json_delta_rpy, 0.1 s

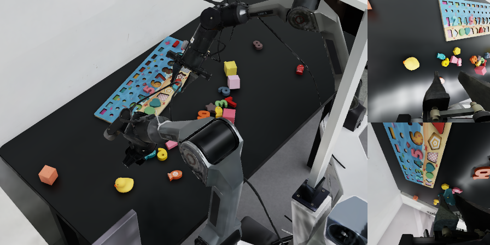R 411 -47 117, 12 57 -82, -92 -26 -31, 27. L 321 190 118, 30 -33 -89, -7 -94 33, 49. Camera -267 723 1117, 43 -50 -75, -77 -64 -1

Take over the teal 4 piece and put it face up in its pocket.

{"right": {"position": {"x": 9.9, "y": 2.5, "z": -4.1}, "rotation": {"roll": -4.5, "pitch": -3.9, "yaw": 4.4}, "grip": 0.00}, "left": {"position": {"x": -3.3, "y": 15.8, "z": -2.9}, "rotation": {"roll": 3.7, "pitch": -1.9, "yaw": -0.9}}}
